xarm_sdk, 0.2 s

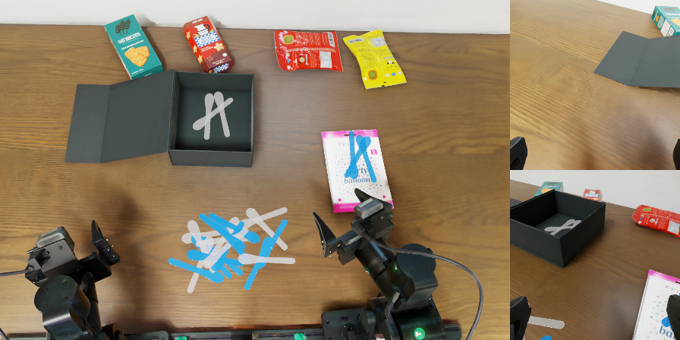R 215 -185 164, 89 36 -27, 39 -92 4, 90. L 211 304 135, 89 25 -39, 30 -95 8, 90. Camera 31 45 924, 33 -10 -94, -11 -99 7
right.set_servo_cartesian([215.5, -184.8, 164.0, 170.4, -74.4, 32.1])
right.set_gripper_position(850)
left.set_servo_cartesian([211.3, 303.8, 135.2, 168.6, -66.5, 28.0])
left.set_gripper_position(850)

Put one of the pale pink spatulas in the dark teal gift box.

right.set_servo_cartesian([213.4, -178.8, 164.7, 166.7, -71.6, 37.5])
right.set_gripper_position(799)
